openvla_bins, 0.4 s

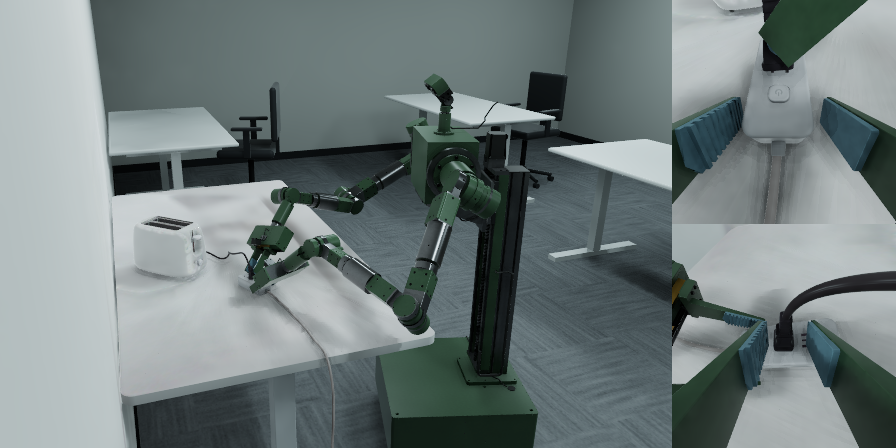R -258 142 1851, -40 83 -38, -70 -1 72, 36. L -224 187 1823, -55 43 71, 69 -24 68, 68. Base. Head 0 38. Camera 826, 0 -94 -34

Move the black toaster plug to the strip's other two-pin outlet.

127 132 123 129 127 129 79 127 128 128 128 128 129 102 128 128 128 128 128
